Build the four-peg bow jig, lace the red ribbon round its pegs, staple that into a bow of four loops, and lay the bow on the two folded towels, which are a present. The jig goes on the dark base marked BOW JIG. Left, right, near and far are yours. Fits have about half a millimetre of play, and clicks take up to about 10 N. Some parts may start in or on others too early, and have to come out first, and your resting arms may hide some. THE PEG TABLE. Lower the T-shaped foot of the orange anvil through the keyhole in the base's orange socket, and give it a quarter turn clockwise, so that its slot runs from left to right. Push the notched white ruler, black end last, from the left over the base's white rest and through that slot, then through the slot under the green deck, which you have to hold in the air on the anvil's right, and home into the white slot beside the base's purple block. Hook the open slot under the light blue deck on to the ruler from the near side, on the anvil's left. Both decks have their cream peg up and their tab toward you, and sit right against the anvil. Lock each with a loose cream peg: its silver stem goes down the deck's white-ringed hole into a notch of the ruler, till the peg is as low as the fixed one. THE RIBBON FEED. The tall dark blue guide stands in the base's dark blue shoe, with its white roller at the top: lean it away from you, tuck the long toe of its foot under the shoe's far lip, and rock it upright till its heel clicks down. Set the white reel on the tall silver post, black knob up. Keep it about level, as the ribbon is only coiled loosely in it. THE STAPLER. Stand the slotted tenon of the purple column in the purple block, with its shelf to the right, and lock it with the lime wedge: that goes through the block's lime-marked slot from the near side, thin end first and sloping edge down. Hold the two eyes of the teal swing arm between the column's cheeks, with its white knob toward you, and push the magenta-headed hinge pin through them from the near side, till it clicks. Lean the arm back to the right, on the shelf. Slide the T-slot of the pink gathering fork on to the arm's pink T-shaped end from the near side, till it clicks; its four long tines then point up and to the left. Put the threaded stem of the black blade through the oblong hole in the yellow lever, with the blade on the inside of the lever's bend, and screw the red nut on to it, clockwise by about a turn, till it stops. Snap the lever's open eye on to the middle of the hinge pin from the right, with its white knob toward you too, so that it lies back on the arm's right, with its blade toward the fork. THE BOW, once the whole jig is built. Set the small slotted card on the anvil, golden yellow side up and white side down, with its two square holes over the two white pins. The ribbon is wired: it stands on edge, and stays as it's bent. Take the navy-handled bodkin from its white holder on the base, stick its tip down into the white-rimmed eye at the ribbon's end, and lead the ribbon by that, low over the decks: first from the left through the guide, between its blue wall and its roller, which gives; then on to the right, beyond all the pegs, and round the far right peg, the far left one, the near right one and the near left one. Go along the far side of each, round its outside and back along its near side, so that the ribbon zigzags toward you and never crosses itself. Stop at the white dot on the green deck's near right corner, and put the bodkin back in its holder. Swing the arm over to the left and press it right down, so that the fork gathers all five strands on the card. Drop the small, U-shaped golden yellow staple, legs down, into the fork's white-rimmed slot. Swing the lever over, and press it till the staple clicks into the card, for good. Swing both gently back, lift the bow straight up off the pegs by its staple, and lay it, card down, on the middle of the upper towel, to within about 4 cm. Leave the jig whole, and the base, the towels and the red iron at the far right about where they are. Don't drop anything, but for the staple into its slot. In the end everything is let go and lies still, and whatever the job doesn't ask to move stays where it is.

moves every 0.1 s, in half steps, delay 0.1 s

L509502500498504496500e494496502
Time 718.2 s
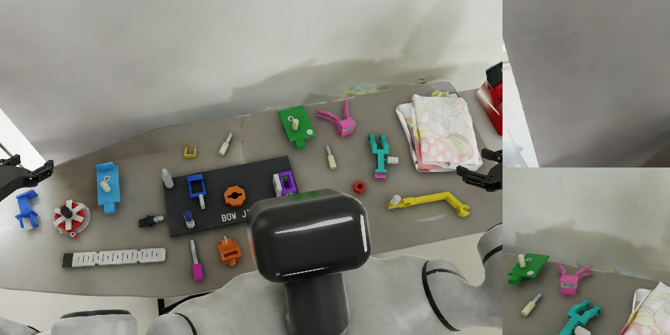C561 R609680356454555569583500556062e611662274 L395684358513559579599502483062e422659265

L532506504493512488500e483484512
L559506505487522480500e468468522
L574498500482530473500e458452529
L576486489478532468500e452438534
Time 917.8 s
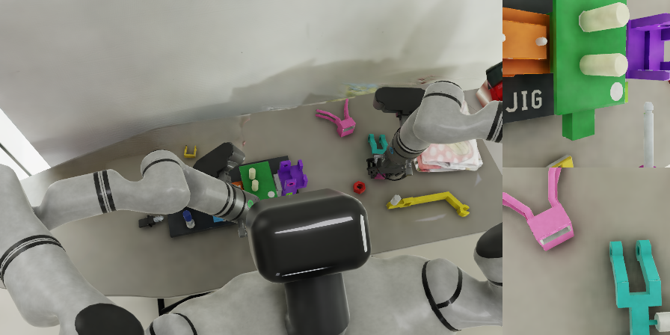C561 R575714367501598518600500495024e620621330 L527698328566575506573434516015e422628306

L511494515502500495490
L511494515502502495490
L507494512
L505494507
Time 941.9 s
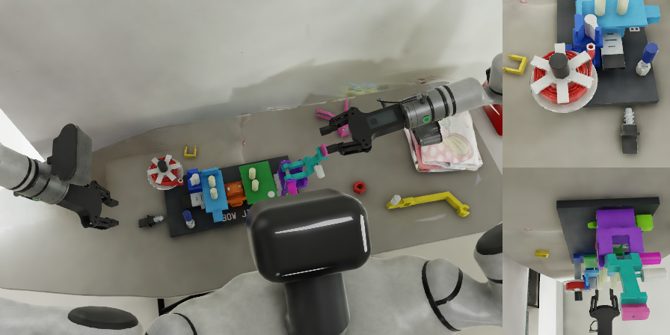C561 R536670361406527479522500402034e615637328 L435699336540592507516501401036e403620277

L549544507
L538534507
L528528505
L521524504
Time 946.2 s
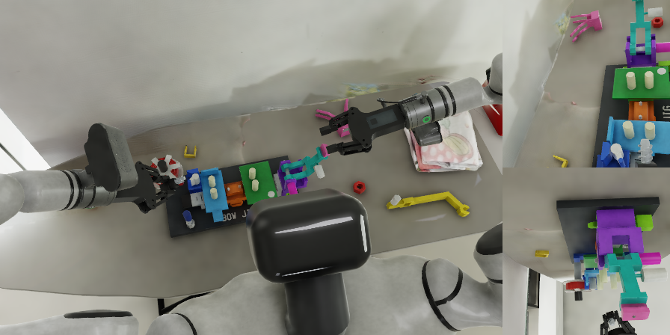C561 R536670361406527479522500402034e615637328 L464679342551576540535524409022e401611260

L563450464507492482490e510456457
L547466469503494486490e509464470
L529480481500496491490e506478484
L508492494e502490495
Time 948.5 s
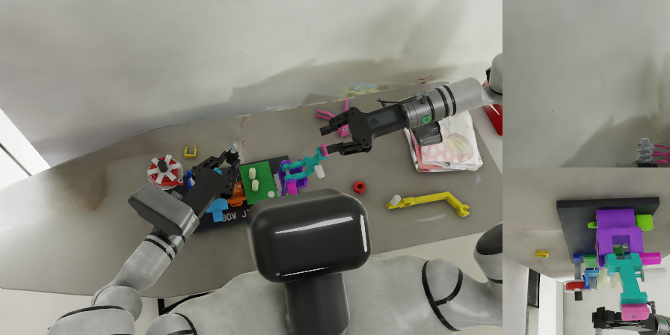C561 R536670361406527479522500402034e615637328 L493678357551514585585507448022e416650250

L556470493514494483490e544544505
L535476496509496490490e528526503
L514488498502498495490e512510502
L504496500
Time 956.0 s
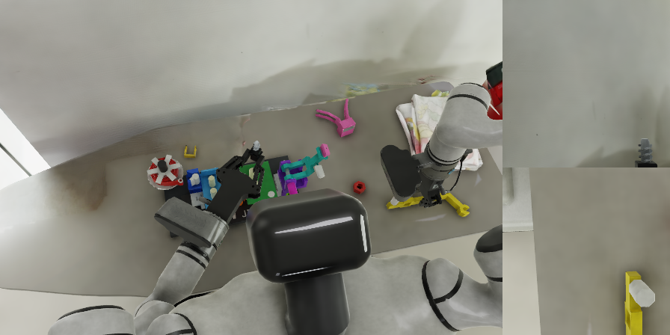C561 R594709351516599504479499598025e626620323 L505673355548500588588500452022e425659251

R499510498
R499508498
R501510497
R501512497
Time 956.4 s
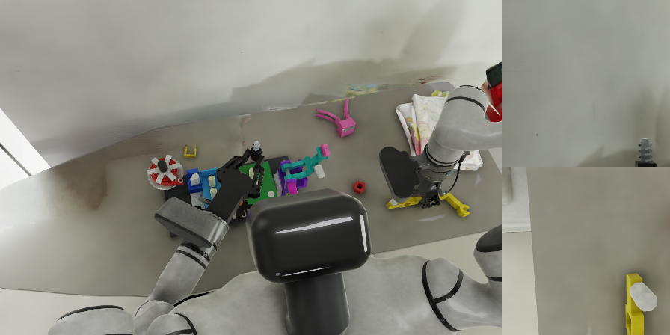C561 R593711351516599504479499598025e626621323 L505673355548500588588500452022e425659251

R501512497
R502510499
R502510499
R501512497
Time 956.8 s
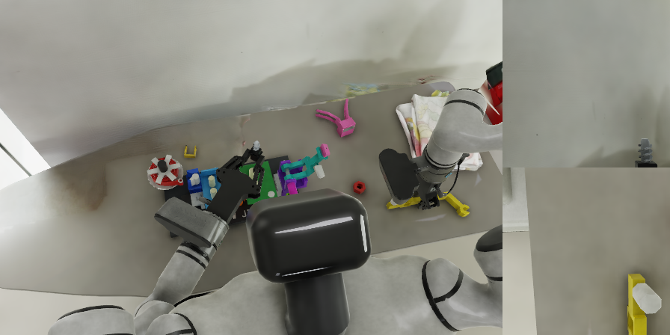C561 R594713351516599504479499598025e626622323 L505673355548500588588500452022e425659251

R501512497
R501508497
R501504497
hold
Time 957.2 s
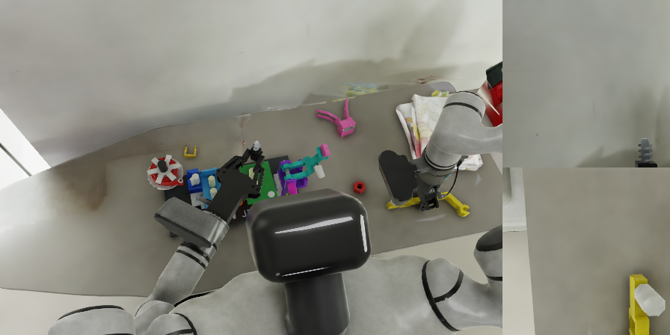C561 R594714351516599504479499598025e626623323 L505673355548500588588500452022e425659251

R499502498497500499476
R499502498497500499476
R499500498500500500487
R501500497500500500492
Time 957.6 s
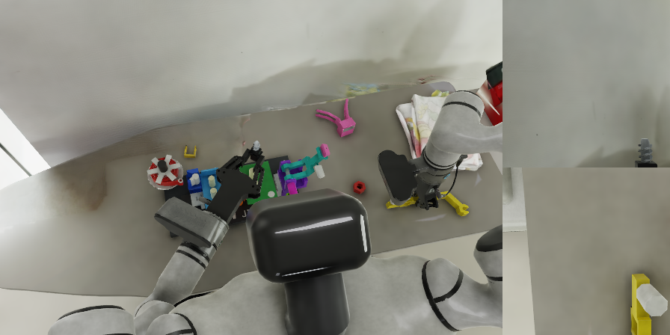C561 R594715351516599503479500598010e626623323 L505673355548500588588500452022e425659251

R502500499500500500492
R500500500500500500492
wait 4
R500488500
R500476500
R500468504
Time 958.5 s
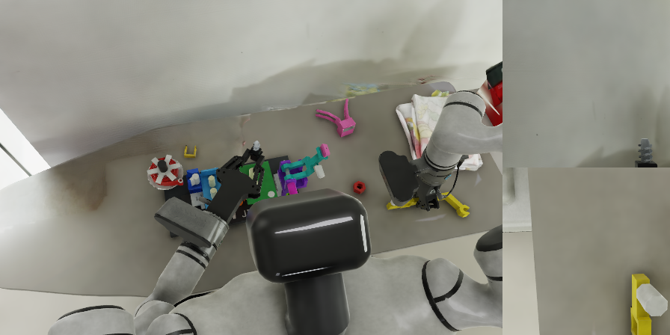C561 R594714350516599503479500598010e626623323 L505673355548500588588500452022e425659251

R502468504
R501468502
R503480501
R502494504
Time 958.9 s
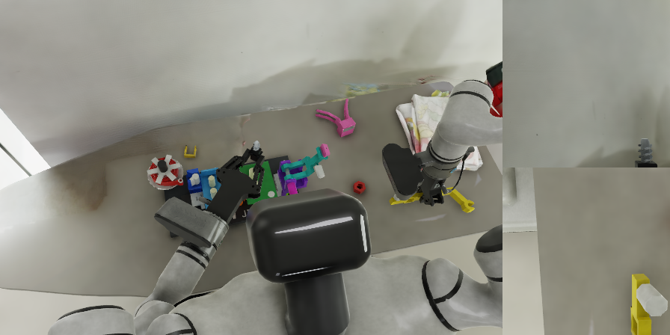C561 R594708350516599503479500598010e627619323 L505673355548500588588500452022e425659251

R501498502
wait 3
R501498497498500501492e501500497
R503494488495500504492e509496490
R507488475491500508492e518488477
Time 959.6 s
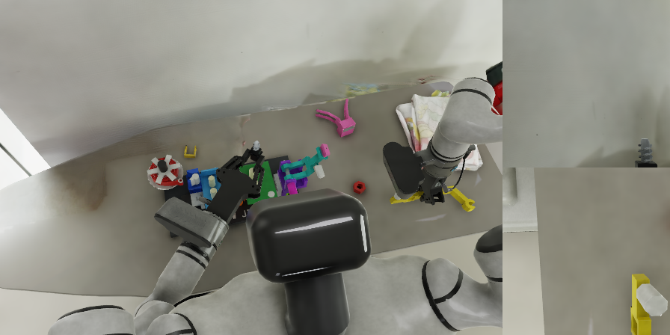C561 R594707350515599503479501598010e627618322 L505673355548500588588500452022e425659251

R508480464487500515492e526482465
R507470460486498519492e531476452
R504462455488496523492e533468444
R499450457490494526492e530460439
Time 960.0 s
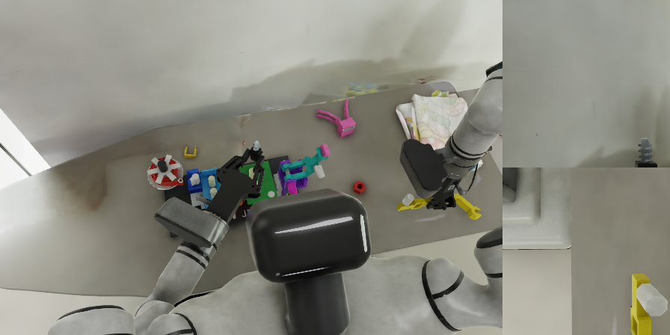C561 R594701343503600495475506597010e632614315 L505673355548500588588500452022e425659251

R493440459492490527492e528454438
R488432466497488528492e520450437
R480426469501484528492e515444439
R476420475505482526492e508442442
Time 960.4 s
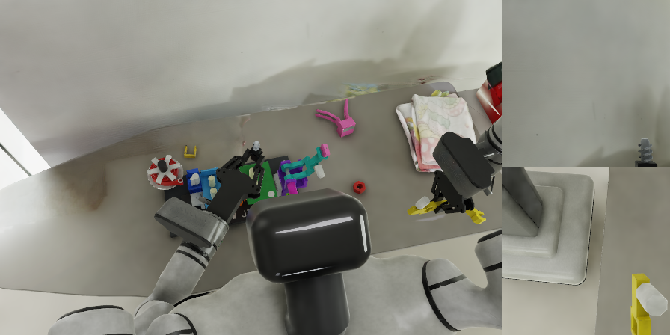C561 R591688336484598490463503593010e637605303 L505673355548500588588500452022e425659251

R472420480507480525492e500442450
R467424484509478525492e496444456
R466430486509478520492e491446465
R467438488509480516492e488452472
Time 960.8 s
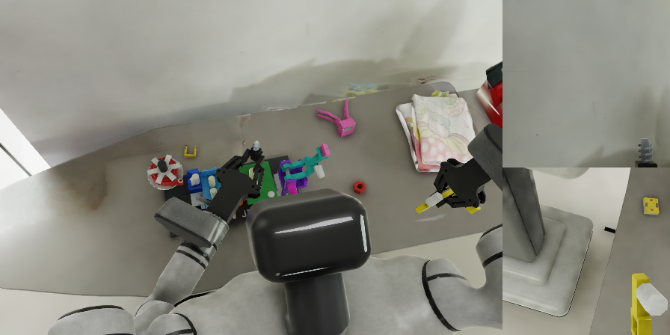C561 R584672332467594492448489585010e637594293 L505673355548500588588500452022e425659251

R467448490508482514492e489462479
R475464493507488510492e491472484
R486480497504494505492e494484492
R497494497e498494496
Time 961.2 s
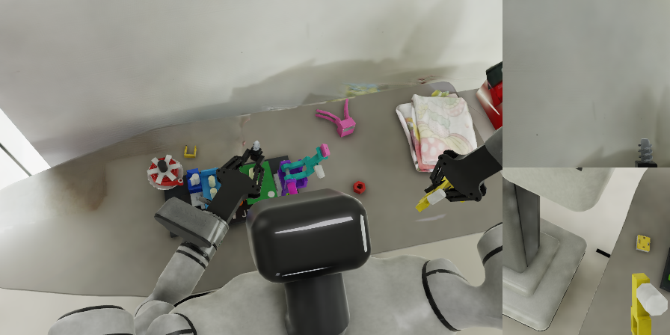C561 R578662331460591493440479577010e635587290 L505673355548500588588500452022e425659251

hold
hold
hold
hold
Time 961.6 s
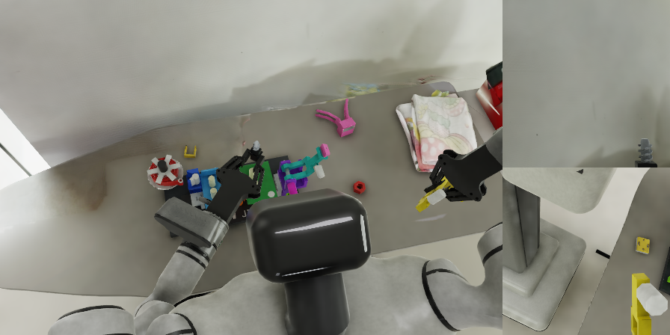C561 R577662330460591493439479576010e635587289 L505673355548500588588500452022e425659251

R497500503e500502500
R491504510502500506492e503506501
R483508521507500510492e504512498
R475512528510502513492e506518499
R468514536513500516492e509524500
